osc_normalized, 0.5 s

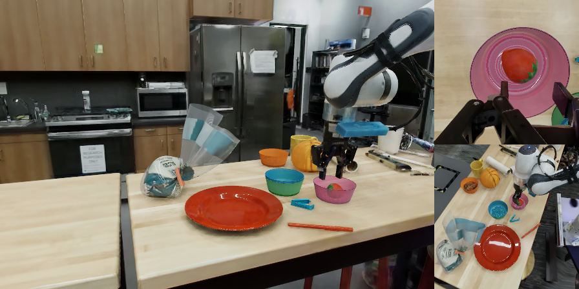R 406 -103 69, 3 3 -100, 32 95 4, 55. Camera -63 645 373, 79 -57 -24, -59 -81 -1

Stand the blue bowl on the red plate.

[0.370, 0.019, 0.084, 0.141, -0.052, 0.065, -0.26]
